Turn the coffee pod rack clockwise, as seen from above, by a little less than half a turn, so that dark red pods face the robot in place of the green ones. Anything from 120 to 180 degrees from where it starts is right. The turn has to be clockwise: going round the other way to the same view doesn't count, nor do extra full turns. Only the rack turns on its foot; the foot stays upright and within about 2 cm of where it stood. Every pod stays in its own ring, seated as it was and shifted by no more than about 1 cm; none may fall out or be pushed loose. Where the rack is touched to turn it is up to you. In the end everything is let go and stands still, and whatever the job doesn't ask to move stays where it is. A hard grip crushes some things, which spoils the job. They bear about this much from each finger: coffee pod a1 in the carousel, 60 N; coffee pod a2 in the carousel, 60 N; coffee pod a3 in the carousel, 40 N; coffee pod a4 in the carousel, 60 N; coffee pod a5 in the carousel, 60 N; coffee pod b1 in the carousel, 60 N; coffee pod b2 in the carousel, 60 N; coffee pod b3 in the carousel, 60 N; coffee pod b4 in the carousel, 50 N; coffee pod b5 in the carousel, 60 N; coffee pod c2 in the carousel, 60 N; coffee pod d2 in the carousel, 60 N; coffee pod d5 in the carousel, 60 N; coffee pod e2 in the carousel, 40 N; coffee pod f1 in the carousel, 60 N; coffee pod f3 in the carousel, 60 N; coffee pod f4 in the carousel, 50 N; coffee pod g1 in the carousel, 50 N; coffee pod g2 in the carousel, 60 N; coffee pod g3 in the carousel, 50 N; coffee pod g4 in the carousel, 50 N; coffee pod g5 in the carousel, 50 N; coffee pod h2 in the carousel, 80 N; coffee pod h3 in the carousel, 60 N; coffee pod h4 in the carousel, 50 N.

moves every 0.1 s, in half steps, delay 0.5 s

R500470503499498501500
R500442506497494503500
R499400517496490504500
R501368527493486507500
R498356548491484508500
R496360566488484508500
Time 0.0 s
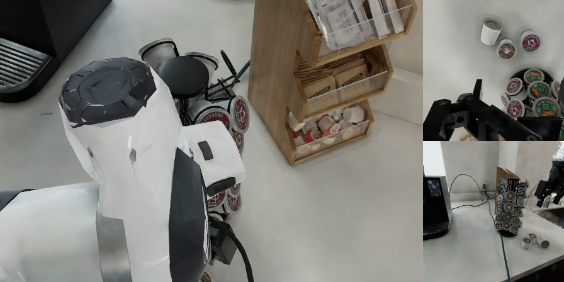C555 R492667326511599511409506542088e490572202

R494384596486482511500
R493408621484482512500
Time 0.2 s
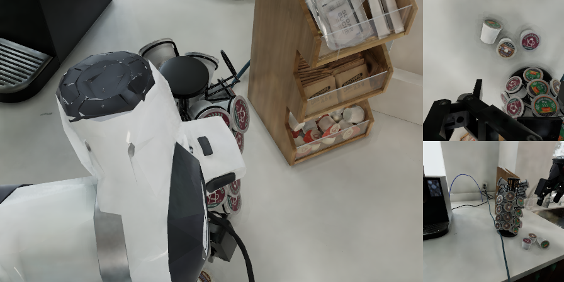C555 R492664327511599511409506541088e490572202

R499442633483484511500
R501466633484486509500
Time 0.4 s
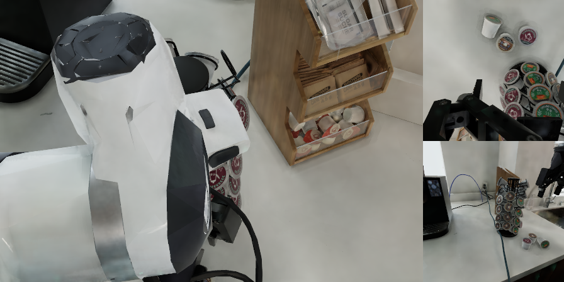C555 R492655328511599511408506539088e491572202

R504480630484486507500
R506488623486486505500
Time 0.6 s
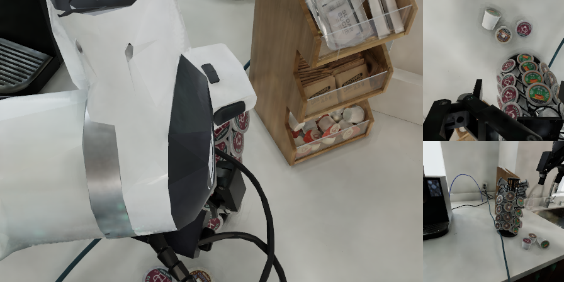C555 R492643331509599511407505535088e491572204

R508490613487488504500
R508492599490488504500
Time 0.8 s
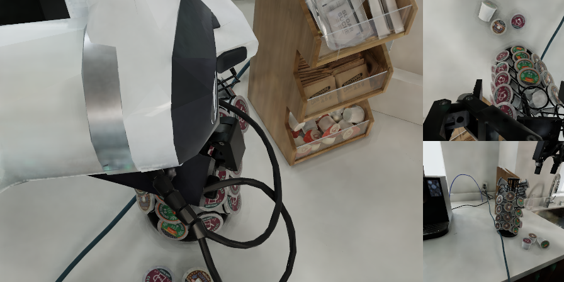C555 R491636338507599510405503532088e493571211

R507492587491490503500
R506492565493490501500
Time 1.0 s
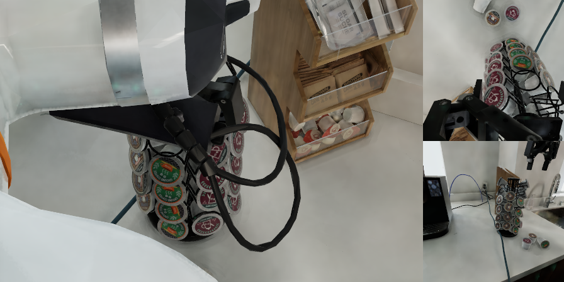C555 R491634347504600508404502529088e495570221

R505492553494492500500
R503492544494492500500
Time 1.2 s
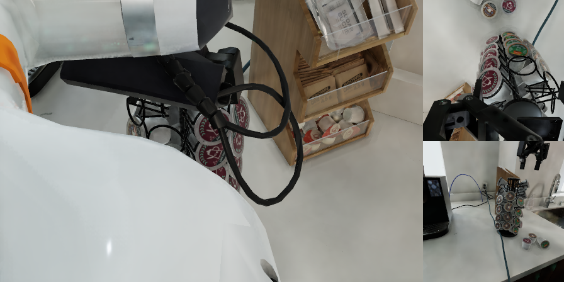C555 R491633354503600506404501527088e496571230

R502492540494492500500
R502494537496492498500
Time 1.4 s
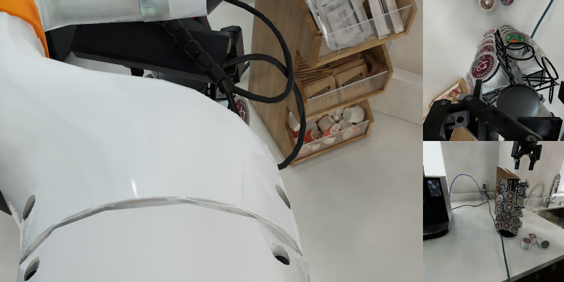C555 R491634361501600504403500525088e498572238

R502496534496494498500
R503496533496494498500
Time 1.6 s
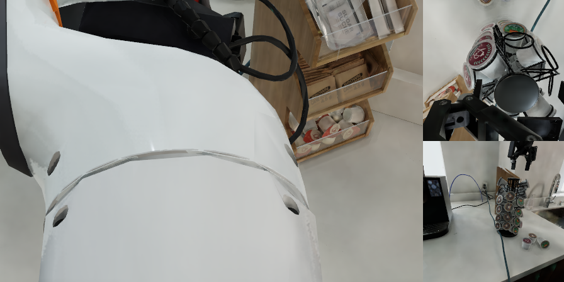C555 R491634365500600503403499524088e499573243

R502496531496494498500
R503496530496494498500
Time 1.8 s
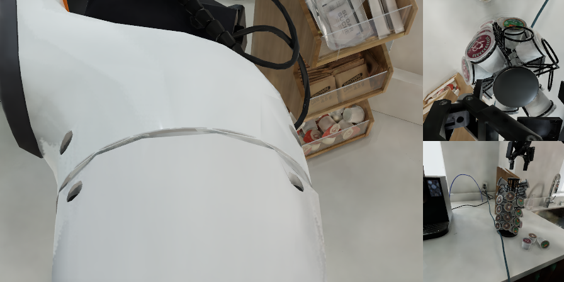C555 R491634367500600503403499523088e499574245

R502496523496494498500
R502496517496494498500
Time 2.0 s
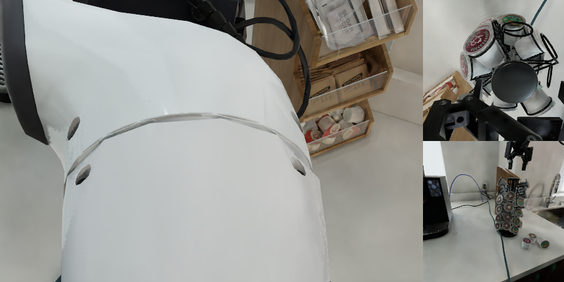C555 R491634369499600502402499522088e499575248

R504494513496494498500
R504494510497496497500
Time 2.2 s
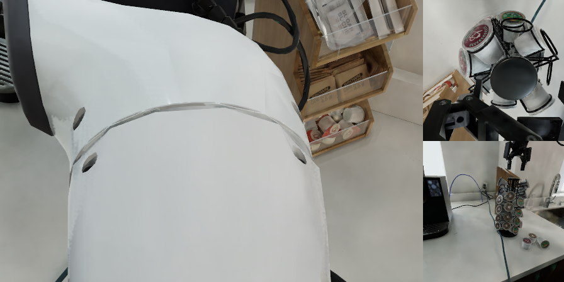C555 R491634371499600502402499522088e500576250

R504494510
R503494509
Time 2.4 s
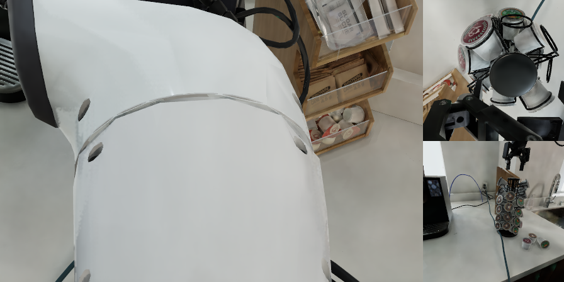C555 R491634372499600502402499521088e500576252

R501496510
R501498507
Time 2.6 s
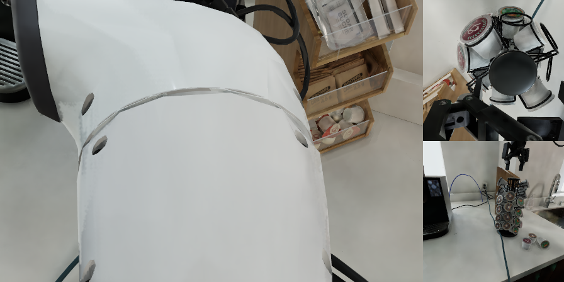C555 R491634373499600501402499521088e500577253

R500500506
hold
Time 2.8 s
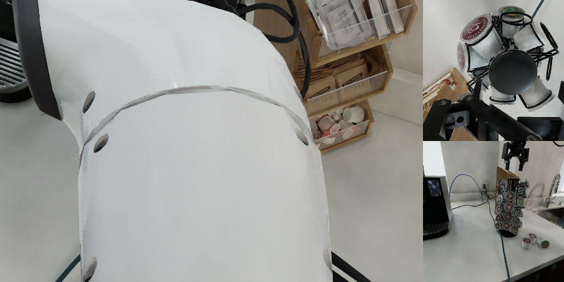C555 R491634373499600501402499521088e500577253

hold
hold
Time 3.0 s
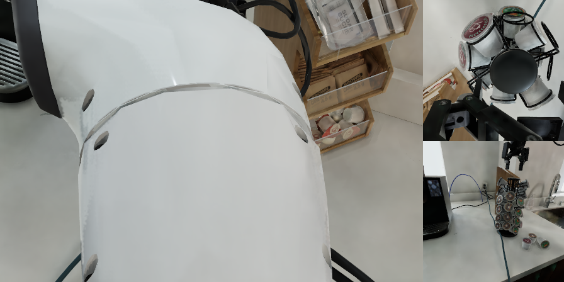C555 R492634373500600501402500520088e500577254

R500498497
hold
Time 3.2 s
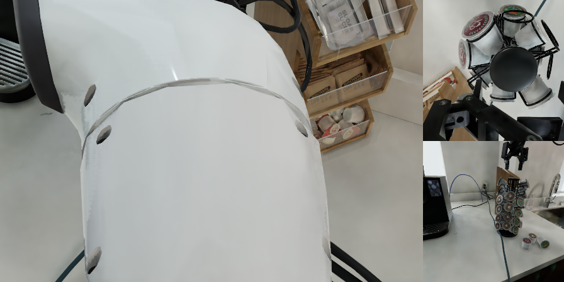C555 R492634374500600500402500520088e500578255

hold
R502500496
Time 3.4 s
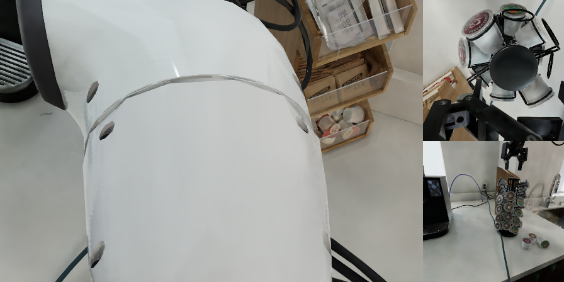C555 R492634375500600500402500519088e500578256

R502500496
hold
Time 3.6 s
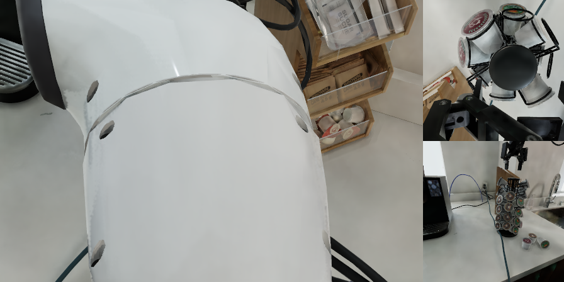C555 R491634375500600500402500519088e500578256

R503514492
R505528487
R503542489
R505548490
R504546493
R506532495
R507526493
R507522493
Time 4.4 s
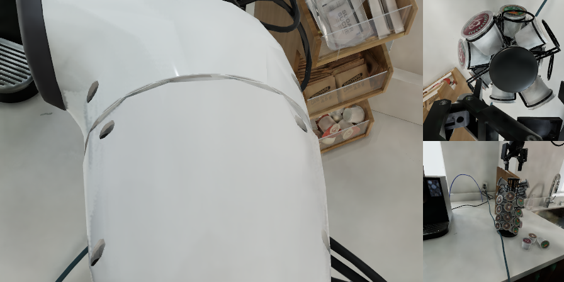C555 R491635374500600499402500519088e500578256

R507522493
R507522493
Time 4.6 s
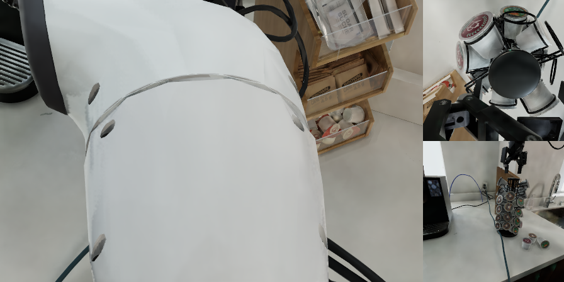C555 R491639374500600498402501519088e500578256

R509518495
R509518495
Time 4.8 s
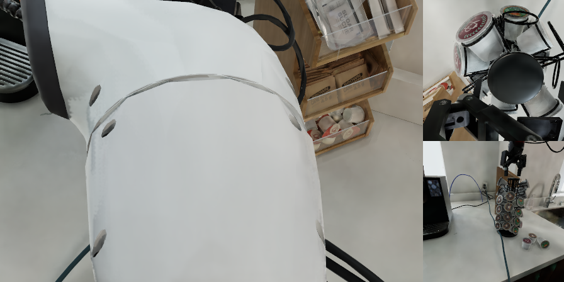C555 R491641374500600498402501519088e500578256

R509518495
R509514495
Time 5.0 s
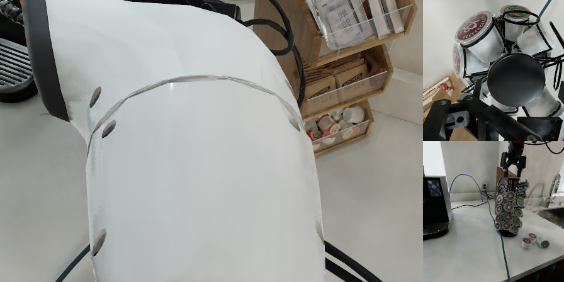C555 R491643374500600498402501519088e500578255

R507510493
R509506495
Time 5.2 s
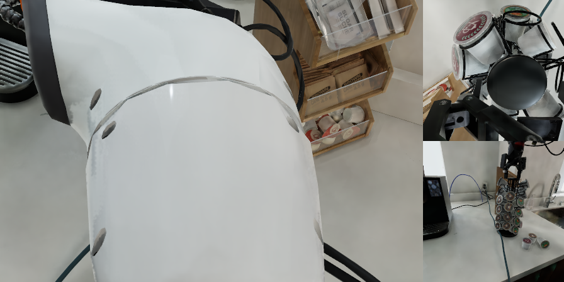C555 R491644374500600498402501519088e500578255

R509502495
R507502496
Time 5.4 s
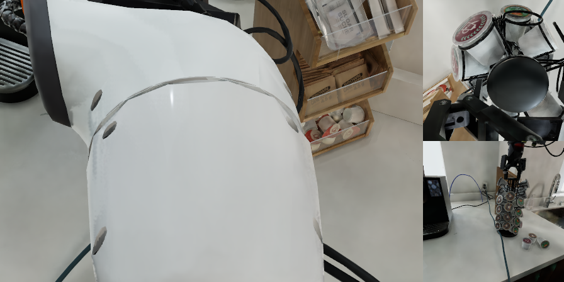C555 R491645374500600498402501519088e500578255

R507502496
R506502495
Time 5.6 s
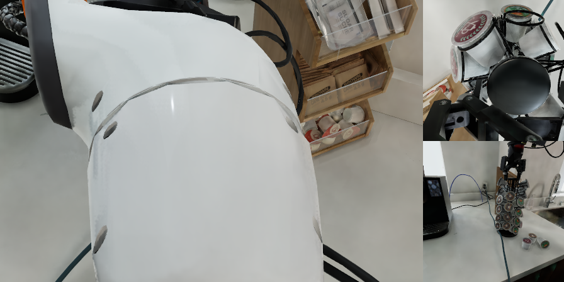C555 R491646374500600498402501519088e500578255

R503502494
R502502496
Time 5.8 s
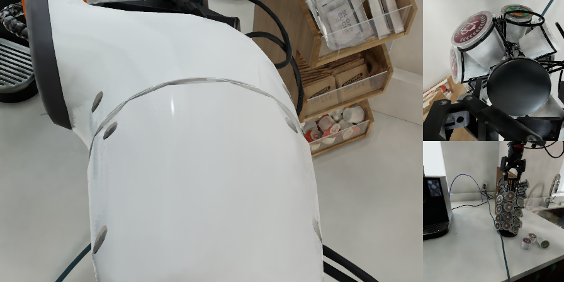C555 R491646374500600498402501519088e500578255

hold
hold
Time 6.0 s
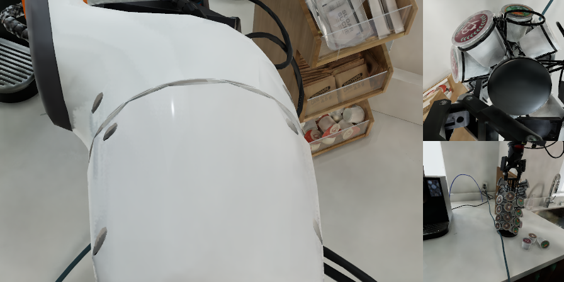C555 R491646374501600499402501519088e500578255

hold
R497500503
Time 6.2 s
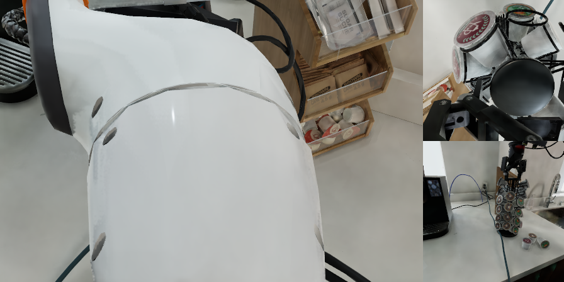C555 R492647374501600500402501519088e500577254

R497500503
R496500504
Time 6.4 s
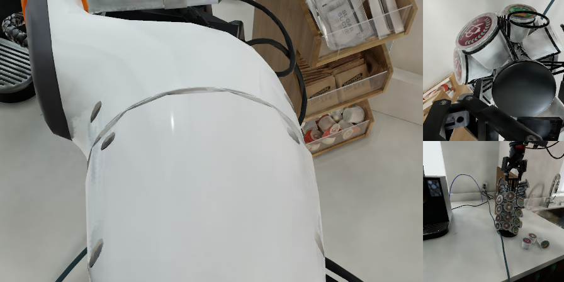C555 R492647373501600500402501519088e500577253

R497500503
R497500503
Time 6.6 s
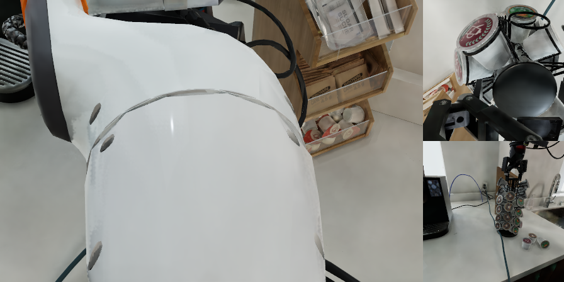C555 R492647373501600500402501519088e500577253

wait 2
R498500504499500501460
R500500503499500501460
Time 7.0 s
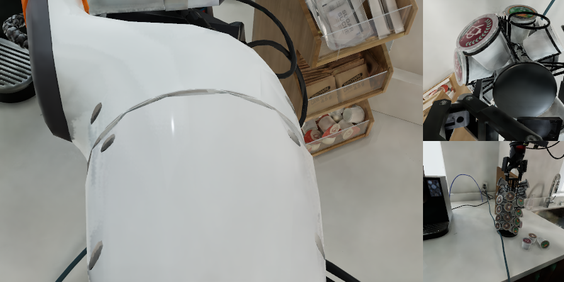C555 R492647373501600500402501519088e500577253

R500500503500500500460
R500500503500500500460
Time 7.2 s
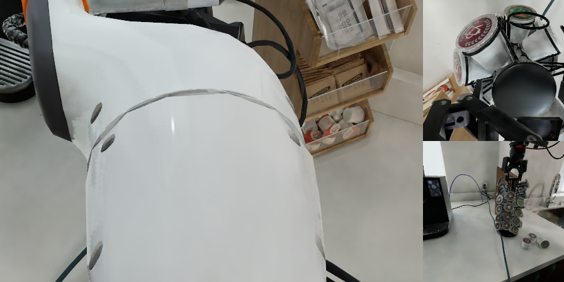C555 R492647373500600500402500520088e500577253

R500500503500500500460
R500500503500500500460
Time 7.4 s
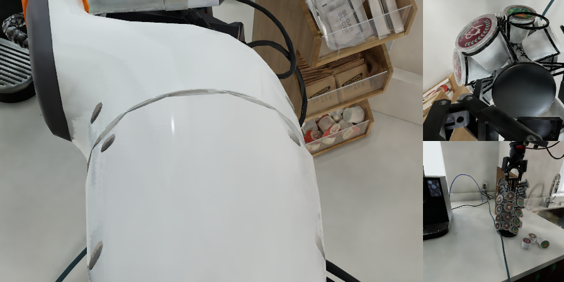C555 R492647373500600500402500520088e500577253

R500500503500500500460
hold
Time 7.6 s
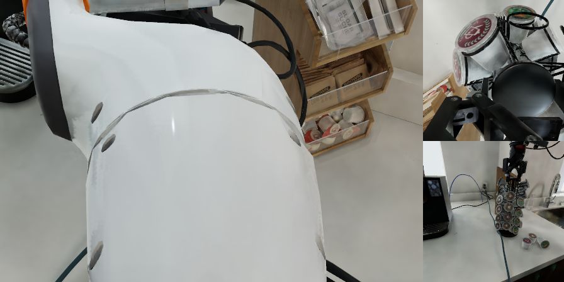C555 R492647373500600500402500520071e500577253

hold
hold
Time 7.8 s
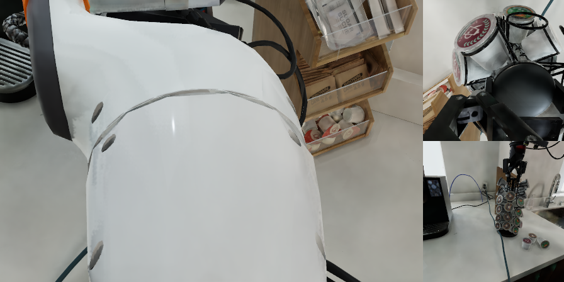C555 R492647373500600500402500520067e500577253

hold
R500500500500514500490
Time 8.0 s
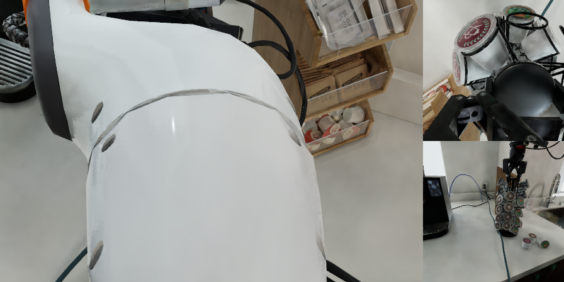C555 R492647373500600500402500520067e500577253

R500502497500530500490
R500502497500568500490
R499502496500598500490
R499502496500624500490
R499502496500640500490
R499502496500648500490
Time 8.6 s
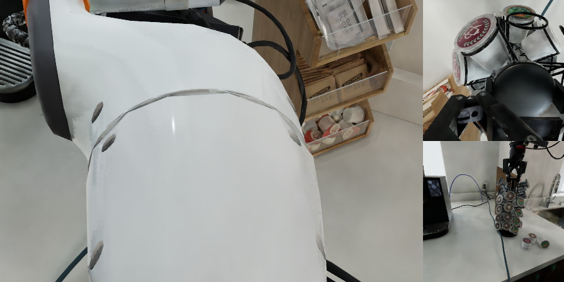C555 R492647373500600500402500522067e500577253

R499502496500652500490
R499502496499654501490
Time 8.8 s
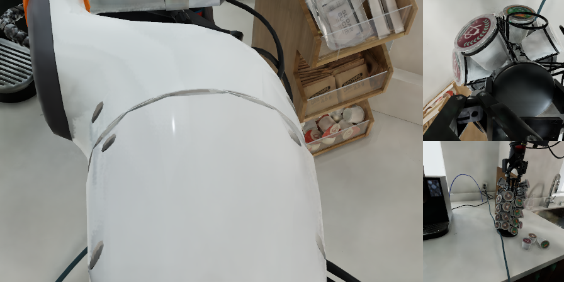C555 R492647373500600500407500537067e500577253

R499502496499654501490
R499502496499654501490
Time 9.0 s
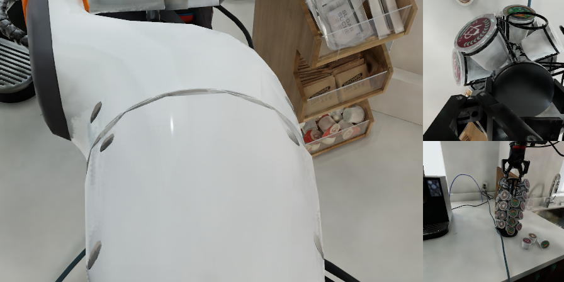C555 R492647373500600500423500563067e500577253

R497502497500654500490
R497502497500650500490
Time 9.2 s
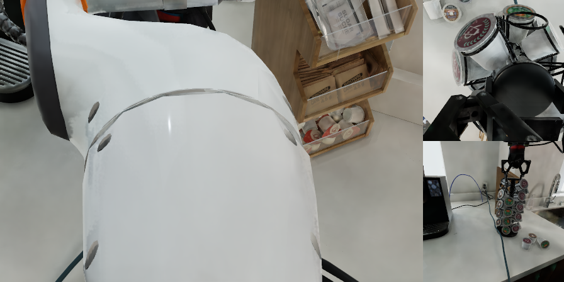C555 R492647373500600500451500587067e500577253

R499502499500644500490
R499502499500620500490
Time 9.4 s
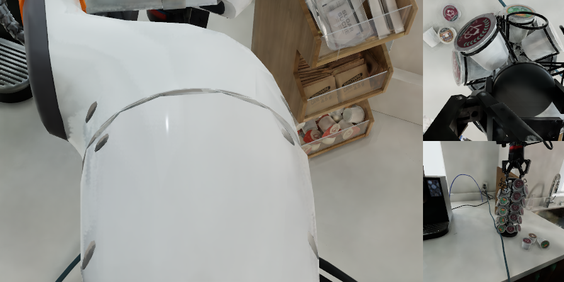C555 R492647373500600500487500599067e500577253

R500502500499598499490
R501502499499564499490
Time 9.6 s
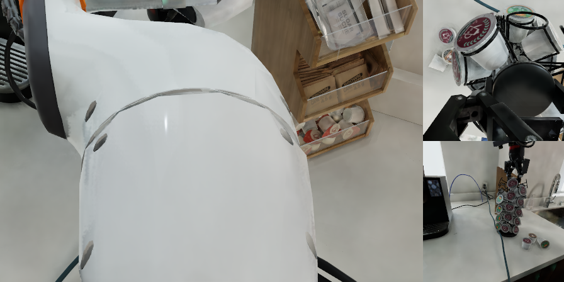C555 R492647373500600500526500597067e499577253

R501502499499536499490
R500502497499520499490
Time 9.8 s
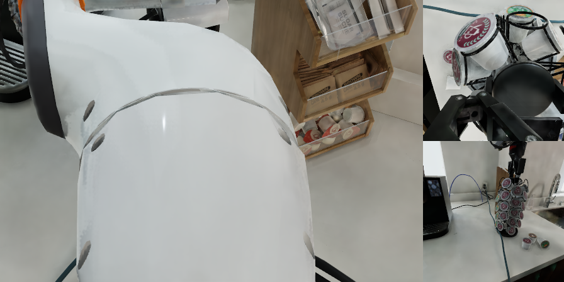C555 R492647373500600500559500581067e499577253

R500502497499512499490
R500502497499510499490
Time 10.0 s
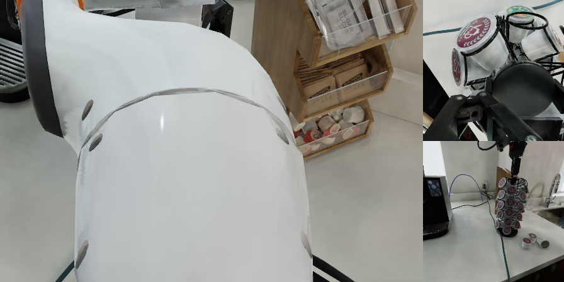C555 R492647373500600500580500560067e499577253

R500502497499508499490
hold
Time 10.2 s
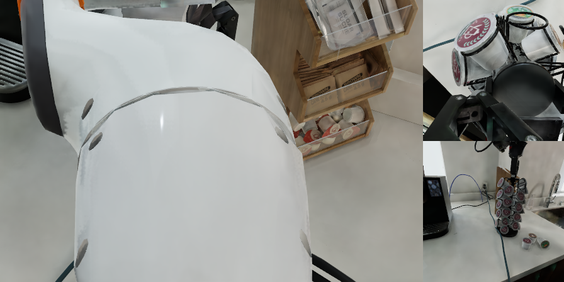C555 R492647373500600500588500547067e499577253

hold
hold
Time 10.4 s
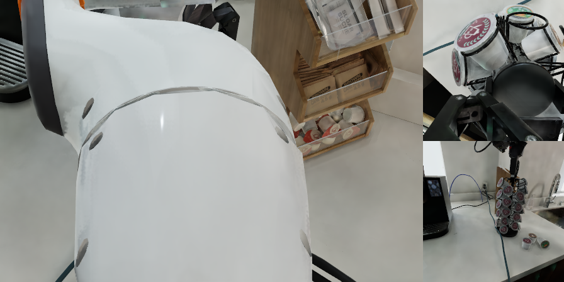C555 R492647373499600500590500544067e499577253

hold
hold
